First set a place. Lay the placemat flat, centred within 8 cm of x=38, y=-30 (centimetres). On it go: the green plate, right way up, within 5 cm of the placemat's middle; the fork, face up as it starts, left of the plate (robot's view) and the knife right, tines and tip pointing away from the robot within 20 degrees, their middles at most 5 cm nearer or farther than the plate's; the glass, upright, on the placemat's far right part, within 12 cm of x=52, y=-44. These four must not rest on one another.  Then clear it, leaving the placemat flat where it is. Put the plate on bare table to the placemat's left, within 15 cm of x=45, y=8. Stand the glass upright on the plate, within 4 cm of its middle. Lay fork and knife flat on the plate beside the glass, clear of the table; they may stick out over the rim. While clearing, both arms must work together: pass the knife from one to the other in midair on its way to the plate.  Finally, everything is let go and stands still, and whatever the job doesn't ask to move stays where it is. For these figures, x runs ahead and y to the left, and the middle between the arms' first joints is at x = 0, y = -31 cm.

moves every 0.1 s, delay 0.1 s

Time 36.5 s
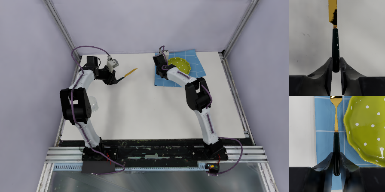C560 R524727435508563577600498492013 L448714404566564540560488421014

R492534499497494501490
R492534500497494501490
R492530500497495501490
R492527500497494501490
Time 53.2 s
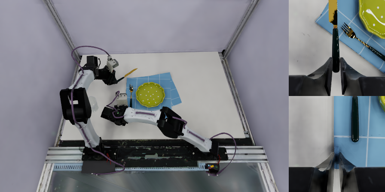C560 R461736358501569572600498501008 L448714404565564540560488421014

R502500502
R502500502
R502500502
R502499502
R502499503
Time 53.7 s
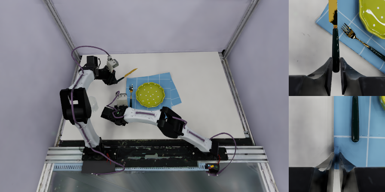C560 R461737358501570572600498501009 L448714404565564540560488421014

R502498503
R502498502
R501498502
R501497501
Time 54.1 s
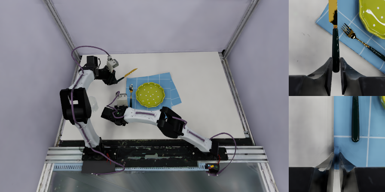C560 R461737358501570572600498501009 L448714404565564540560488421014

R501497501
R501497501501500499528
R501497501501500499528
R501497501501500500525
R501497501
R501498501
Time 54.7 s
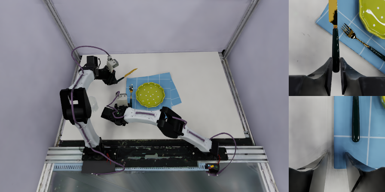C560 R461737358500570572600498501035 L448714404565564540560488421014

R501497501
R501497501
R501497501
R501498501
R501497501
R501497501
R499490501501500501500
R498482502502500503500
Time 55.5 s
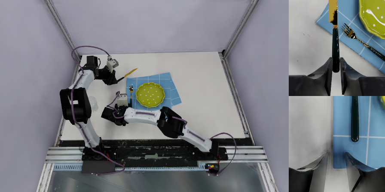C560 R461737358501570572600498501035 L448714404565564540560488421014

R497473502502500504500
R496464502503500506500
R500456501502500503500
R504452499501500499500
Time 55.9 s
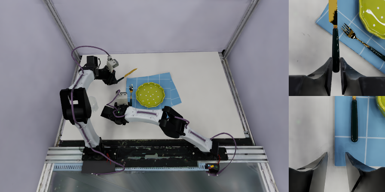C560 R461730358498569573600502501035 L448714404565564540560488421014

R513452501500498497540
R520454502501496496540
R527469504501494496540
R527481505502493497516
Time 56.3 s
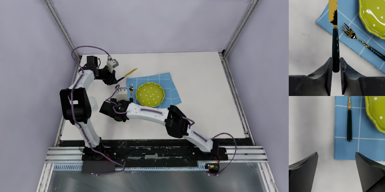C560 R465717357497568573600500504078 L448714404565564540560488421014

R522492510502493499511
R515498513503493502500
R510499513503491504500
R508498512503490505500
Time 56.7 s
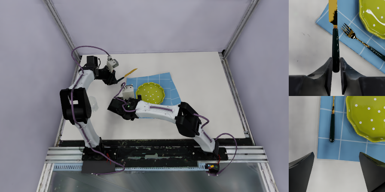C560 R475716359496567574599495510088 L448714404565564540560488421014

R507494513504489507500
R506492514504489508500
R507493515504488508500 L506500498501497500490
R508493515504488508500 L511500495501495500490
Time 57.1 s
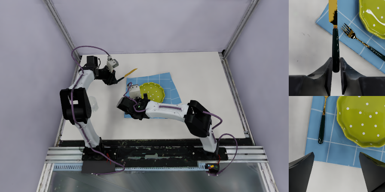C560 R483716362490565575598496518088 L448714404565564540560488421014

R509494516505487508500 L520501491501491500490
R511493515505486508500 L527495491503488501490
R513492517505485509500 L535489492505484501490
R514491518506483509500 L537487495507481500490
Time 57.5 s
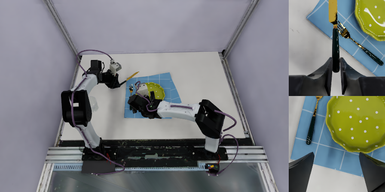C560 R493717365481563575596497527088 L455718398562567541566485426014

R516491519506482509500 L537489496507478500490
R518491519507481509500 L536491497506476499490
R518490519508480509500 L535491498506475499490
R518489519508479509500 L535490498507474499490
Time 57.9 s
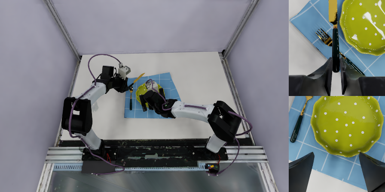C560 R506717369471561574593499537088 L469718392554568550576486436014

R518488520508478509500 L535489499508473499490
R517487520509478509500 L535488499508473498490
R518488519509477508500 L534488499508473498490
R518489517509476508500 L533488498508473498490
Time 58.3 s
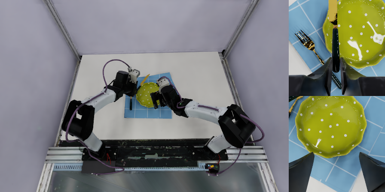C560 R519717375459557572588502548088 L482719387543568559586489450014

R518489516510476508500 L532488497508472498490
R519488516510475508500 L533490496507472497490
R519488515510475508500 L533492497507472497490
R519487515510475507500 L534493500507472497490
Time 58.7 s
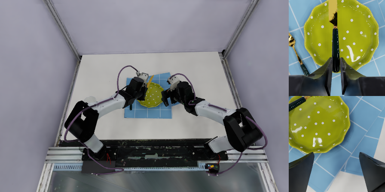C560 R532717380448552568581503559088 L495719380532567567593490465014

R520488513510475507500 L535491501507472498490
R520489512510476507500 L535490499507473498490
R522491512509478506500 L533491496506475498490
R522494512508479505500 L532494494506476499490
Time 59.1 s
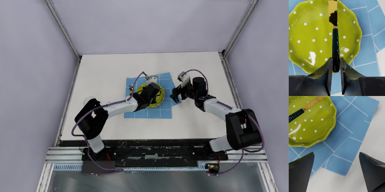C560 R544715385438546564573503568088 L509719376521565573598489481014

R523496514506481505500 L530496492505479500490
R524495516505482504500 L531497492505482501490
R526494517504485504500 L531497490505485501490
R527495515503486504500 L531497490505488501490
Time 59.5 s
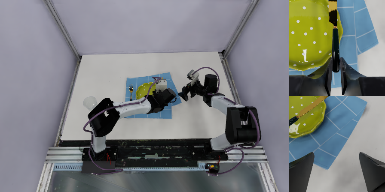C560 R556714390433542561567500574088 L522720372513565575599488493014

R528498514502488504500 L530498489505490502490
R530500513501489504500 L530500489505492502490
R526500512500490505500 L522509493505492502490
R521500510500491505500 L513517497505493502490
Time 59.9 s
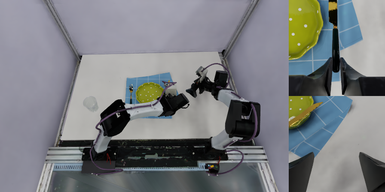C560 R568714395432542560566499576088 L535721366512565575599487495014

R509500506500491505500 L503515502505493503490
R499501502500491506500 L498515505506494503490
R493501501500492506500 L498511507506495501490
R493500502500493506500 L498510508507495500490
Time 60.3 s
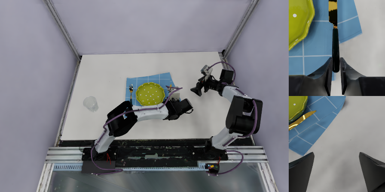C560 R572714395430542558563499577088 L536728364509566575599490497014

R494500503500494506500 L498508509507495500490
R494500504500494506500 L496512507506496501490
R495499503500495505500 L495513507506496502490
R496497502500496504500 L494513506506496502490
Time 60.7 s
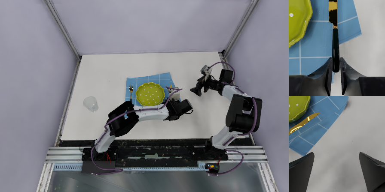C560 R571715396427540556561501579088 L537730365510565575599488497014

R497496500501497502500 L495510506506496502490
R498496500 L495510506506496502490
L495510507506496502490
L495511507506496502490
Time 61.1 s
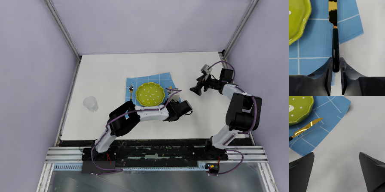C560 R570713396425538554559501581088 L537733365510565575599488497014

L494510506506496503490
L493507506506496503490
L494504506506496502490
L493502507506496502490
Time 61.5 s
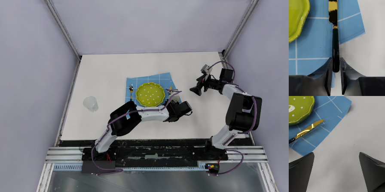C560 R570714396425538554559502581088 L537735365510565575599488497014

L494502506506496502490
L493502506506496502490
L494502505505496502490
L495502505504497502490
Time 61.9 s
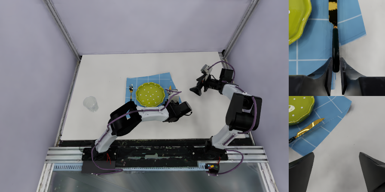C560 R570714396425538554559502581088 L536735366508563577599489499014

L497500504502498501490
L499499502
L500498501
L501498499
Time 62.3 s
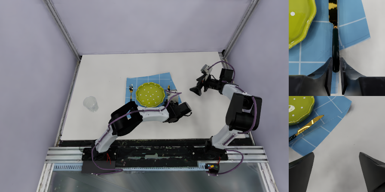C560 R570714396425538554559502581088 L535735367505561579600490501014

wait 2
L500499500500500500537
L500499500500500500537
L500499500500500500533
L501499499
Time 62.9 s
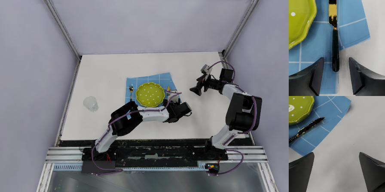C560 R571714396425538554559502581088 L535735367505561579600490501049

hold
hold
hold
hold
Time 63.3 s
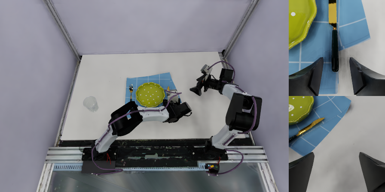C560 R571714396425539554559502581088 L535735367505561579599490501049

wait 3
L501491500500500498500
L501483501501500497500
L502472501501500496500
L502461501502501495500
L501446501501501496500
L501433501501501498500
L491433500500501500539
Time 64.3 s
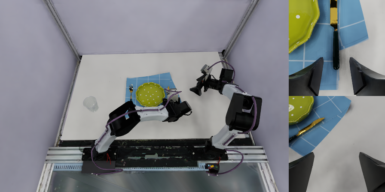C560 R571714396425539554559502581088 L535727367506561579599489501049

L477440497500502502539
L460457493500503504529
L452470492500504505500
L447481491500505506500
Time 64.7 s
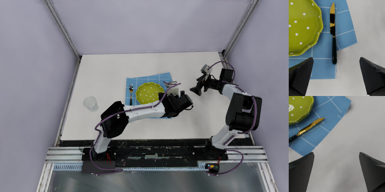C560 R571714396425539554559502581088 L529711365508559580599487499088

L448486495501505505500
L451486498501505503500
L454484499502505501500
L457484499502506499500
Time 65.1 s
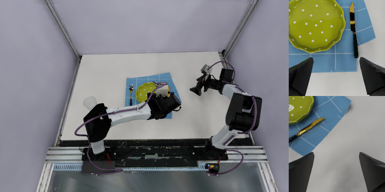C560 R571714396425539554559502581088 L513707362506559580600494497088

L458486498502506499500
L458490497501507499500
L458492496501507500500
L458495496501507500500
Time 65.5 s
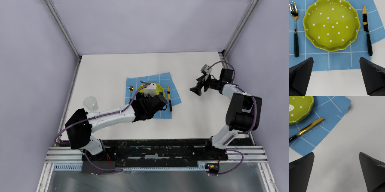C560 R571714396425539554559502581088 L498703361509557582600494494088

L458497496501507500500
L459499496501507500500
L459501495502508500500
L460502495502508501500
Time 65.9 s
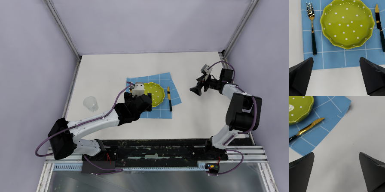C560 R571714396425539554559502581088 L483701359510556582599495491088

L460502495502509501500
L461502495501509501500
L461503495501509501500
L462504494501510501500
